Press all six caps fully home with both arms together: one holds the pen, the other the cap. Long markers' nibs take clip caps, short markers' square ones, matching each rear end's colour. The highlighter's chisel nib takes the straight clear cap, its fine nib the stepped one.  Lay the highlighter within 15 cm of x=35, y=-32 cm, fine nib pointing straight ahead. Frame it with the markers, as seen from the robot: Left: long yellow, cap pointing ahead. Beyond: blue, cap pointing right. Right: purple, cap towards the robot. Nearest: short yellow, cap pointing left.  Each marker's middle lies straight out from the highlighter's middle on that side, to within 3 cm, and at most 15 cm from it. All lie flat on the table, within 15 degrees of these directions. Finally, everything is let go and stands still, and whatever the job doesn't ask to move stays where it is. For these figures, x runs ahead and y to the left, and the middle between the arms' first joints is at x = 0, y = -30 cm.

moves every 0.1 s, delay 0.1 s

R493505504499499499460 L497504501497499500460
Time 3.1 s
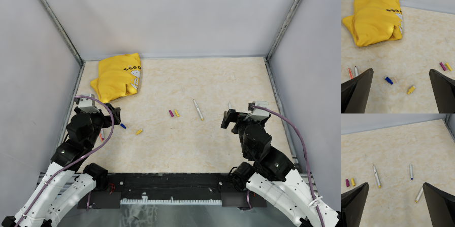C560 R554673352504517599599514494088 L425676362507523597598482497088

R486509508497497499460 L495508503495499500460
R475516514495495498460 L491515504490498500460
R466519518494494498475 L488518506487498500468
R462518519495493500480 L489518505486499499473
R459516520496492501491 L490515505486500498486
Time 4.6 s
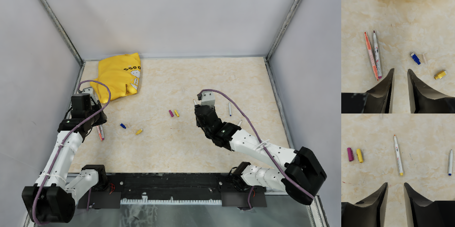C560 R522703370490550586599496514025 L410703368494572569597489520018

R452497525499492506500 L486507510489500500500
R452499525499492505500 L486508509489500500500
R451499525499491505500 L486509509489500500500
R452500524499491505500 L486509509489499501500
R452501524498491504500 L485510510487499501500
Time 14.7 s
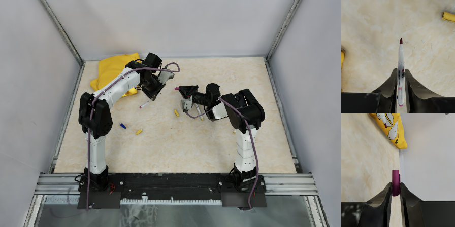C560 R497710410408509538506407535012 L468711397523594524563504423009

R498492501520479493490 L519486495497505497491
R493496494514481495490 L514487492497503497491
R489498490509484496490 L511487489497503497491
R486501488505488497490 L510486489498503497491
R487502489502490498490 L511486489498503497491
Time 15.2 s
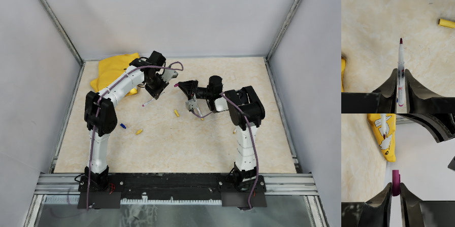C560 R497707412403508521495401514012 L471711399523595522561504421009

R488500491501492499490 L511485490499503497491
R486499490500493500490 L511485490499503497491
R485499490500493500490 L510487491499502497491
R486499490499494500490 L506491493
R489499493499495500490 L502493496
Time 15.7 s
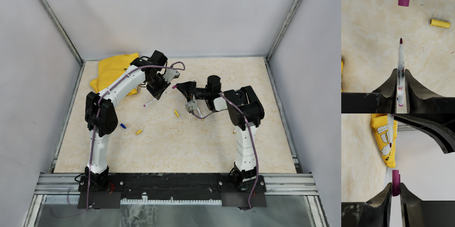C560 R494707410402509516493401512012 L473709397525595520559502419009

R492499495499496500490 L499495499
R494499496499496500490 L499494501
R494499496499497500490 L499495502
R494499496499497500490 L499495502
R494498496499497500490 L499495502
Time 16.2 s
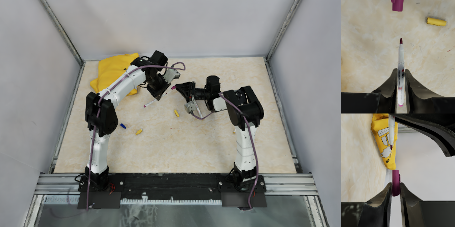C560 R493707409402509515493401512012 L473709396526595519559500419009

R494498496499497500490 L500495502
R496498497 L500495501
R498499498 L500496501
L500497501
L500498501
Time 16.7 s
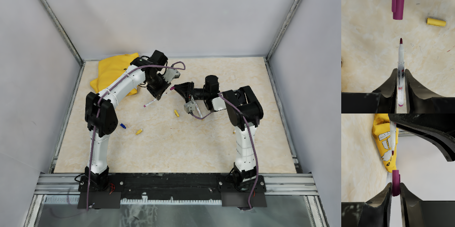C560 R492707408401509513492401513012 L474709396526595519559500419009

hold
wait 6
R498499498
R497499495501499500490
R495499492
R497499493
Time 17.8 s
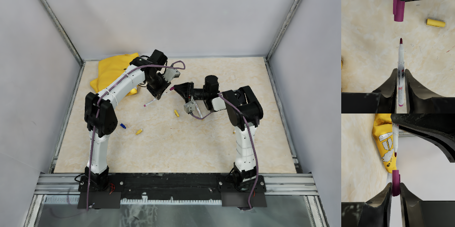C560 R491707408401509512492401513012 L474708396527594520559501419009

R496500493500498500490
R496500492
R494500492500498500490
R495500492
R497500493
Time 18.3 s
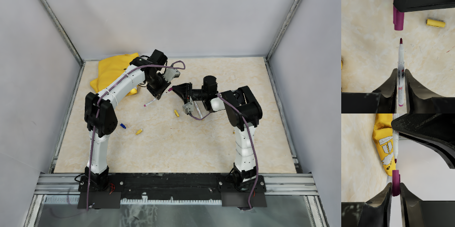C560 R489707406401509510492401512012 L474708396527594520559501419009

R500500495
R501500496
R501500496
R501500496
R501500496
R501499497
R500497498
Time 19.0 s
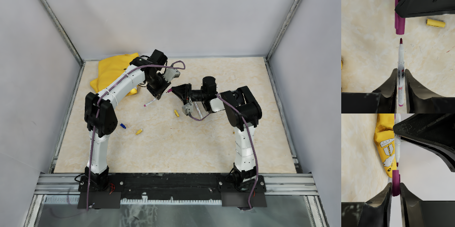C560 R488708405401510509492401513012 L474708396527594520559501419009

R500496499
R500495499
R500495500
R500495500
R500496500
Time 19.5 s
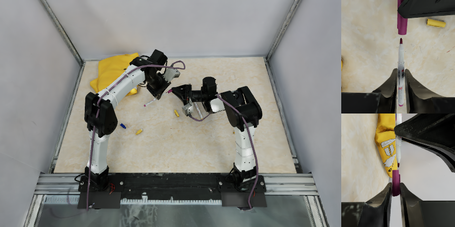C560 R489708405401510509492401513012 L474708396526594521559501419009

hold
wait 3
R497501499
R495501497500498500490
R495501497
R494501496
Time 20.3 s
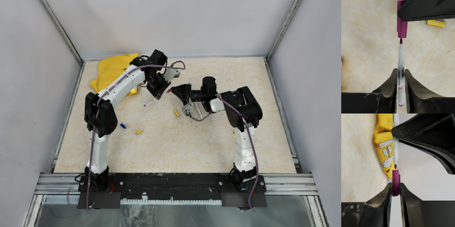C560 R488707405401509509492401512012 L474708396526594521559501419009

R494501496500499500490
R495501497
R496501498
R498502499
R499502500
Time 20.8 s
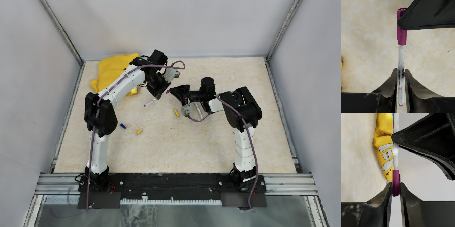C560 R486707403401509507492401511012 L474708396526594520559501419009

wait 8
R496502497
R493502495
R490502493
R489501492
R490501492
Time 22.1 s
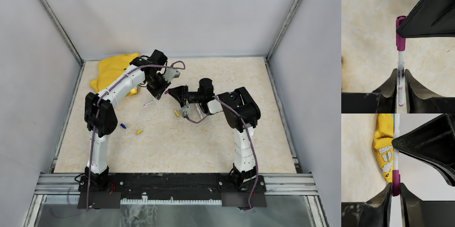C560 R484707402401509507492401510012 L474708396526594520559501419009

R492501494 L501500501
R495500496497501501490
R495500495497499501490 L504498504502501498491
R494500493497498501490 L506497506503501497491
R493499491497496500490 L509496508504501496491
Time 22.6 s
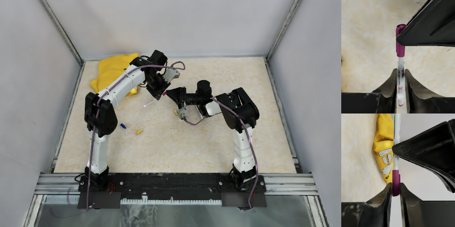C560 R482707400401509508492401510012 L473708396525595520559501419009

R492499489498495501490 L511495509505501495491
R491499488498495501490 L511495510505501495491
R492500488498495500490 L511495510505501495491
R492499489498495501490 L511494510505501495491
R492499489498494500490 L511494510505501495491
R492499488498494501490 L511494510505501495491
R492499488498494500490 L511494510505501495491
R492499489498495500490 L510494510505501495491
R492500489498495500490 L510495510505501495491
R493500490498495500490 L510495509505501495491
R493499490498495500490 L509495509504501496491
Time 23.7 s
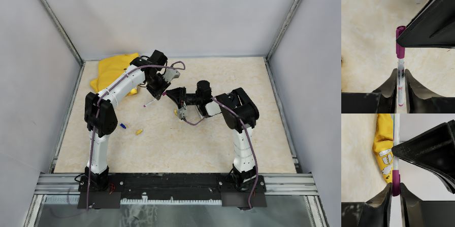C560 R481708400401509508492401511012 L474708396526594520559501419009

R495499491498496500490 L507494508504500497491
R496499493498496500490 L505494507503500498491
R496499493498496500490 L505494507503500498491
R496499493498496500490 L505494507503500498491
R496499493499496501490 L505494507503500498491
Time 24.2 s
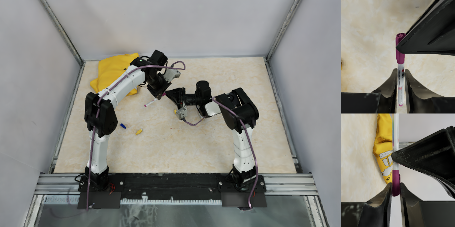C560 R481708400401509507492401511012 L474708396527594521559500419009

R496499493499496501490 L505494507503500498491
R496499493499496501490 L505494507503500498491
R497499493499496501490 L505494507503500498491
R497499494499496501490 L505494507503500498491
R497500494499496500490 L505495506503500498491
R497501494499496500490 L505496506503500498491
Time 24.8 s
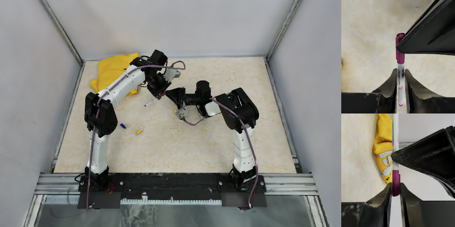C560 R481707400401509507492401511012 L474708396527594521559501419009

R497501494499496500490 L505496506503500498491
R497501493499496500490 L505496506503500498491
R497501494499496500490 L505496506503500498491
R497501494499496500490 L505496506503500498491
R497501494499496500490 L505496506503500498491
R497501494499496500490 L505496506503500498491
R498501496499498500490 L503497505
R500501498 L500498503501500499491
R501501499499499500490 L499498502
R502501501 L498499500500500501491
R503501502499501500490 L496500499
R503501502 L496500499
R503501502 L496500499
R503501502 L496500499
R503501502 L496500499
R502501502 L496500499
R502501502 L496500499
R502500502 L497500499
R502500502 L497500499
R502501502 L498500499
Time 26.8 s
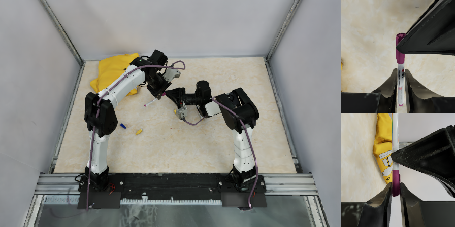C560 R481707400401508507492401512012 L474708396528594521559500419009

R502500502 L498500499
R502500502 L498500499
R502500502 L498500499
R502500502 L498500499
R502500502 L498500499
R502500502 L498500499
R502500502 L498500499
R501500501 L498500499
L498500499
R501500501 L498500499499499501520
R501500502 L499500499499500501520
R501500501 L499500498499500501518
R503501507501504499490 L495501492496500503500
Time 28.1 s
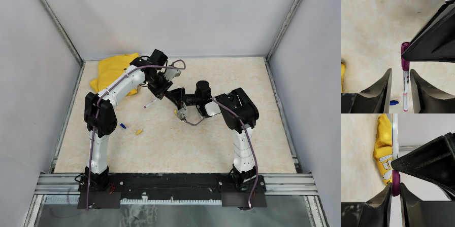C560 R480707398400508504493401512012 L475708398529593523559502419027

R503501508501504499490 L494502491496500503500
R503501508501504499490 L494502492496499503500
R503501508501504499490 L495502491496500503500
R503501508501504499490 L493497490496500502500
R503501507500504499490 L491493489496500502500
R503500507501504500490 L488486489497500502500
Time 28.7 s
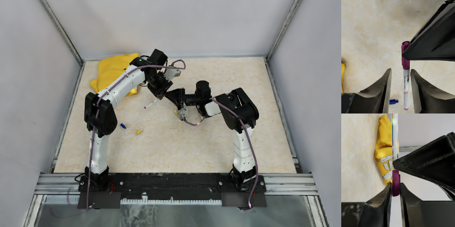C560 R480708398400508503492401513012 L475707398528593523559502419028

R503498507501504500490 L487479488
R503498504499505501490 L483479492499502499500
R504499501497507502490 L479482497499504498500
R506500495492511505490 L473491504499507496500
R508501489488515507490 L472501507499510495500
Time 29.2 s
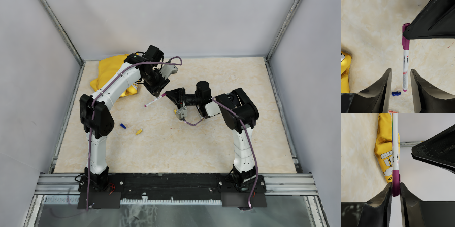C560 R481709399401509509492401515012 L471700397529592525558504418028

R507498486486517509490 L475507508499513494500
R507491488486518511490 L479510507499516493500
R508487491487520512490 L485511507500518492500
R510487492486522513490 L488511507501518491500
R511489491485522513490 L492513504501519491500
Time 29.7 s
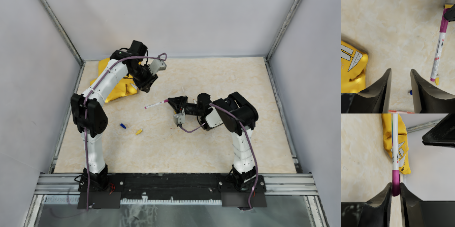C560 R484713393404507526502406534012 L460699404536590524548504412028

R511490491485523514490 L496512502501519491500
R513490492485523514490 L500511500501520491500
R514490493485524514490 L503511499501519491500
R514490493484524514490 L505514496500519492500
R515489493484524515490 L507517495499519492500
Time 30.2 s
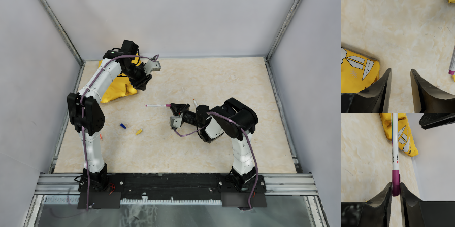C560 R486715387412507548520415549012 L456700407546586521530507405028

R515491493485524515490 L509519493498519492500
R516493493485524514490 L510521492497519492500
R516495492484524514490 L512524491496519493500
R517496491484524514490 L514527490495519493500
R518500491482524514490 L515530489494518494500
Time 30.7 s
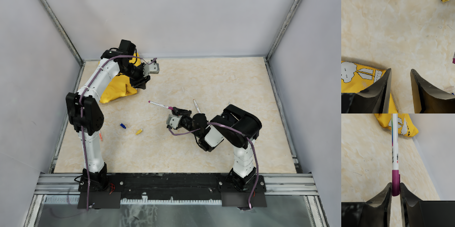C560 R489713382426508566542428555012 L458699408555582517511513401028

R519505490481525513490 L515530488493517494500
R519508489480525512490 L517527486493517494500
R519509488480525512490 L520526484493518494500
R520511488480525511490 L523524484494519493500
R521513487479525511490 L523523484494519493500
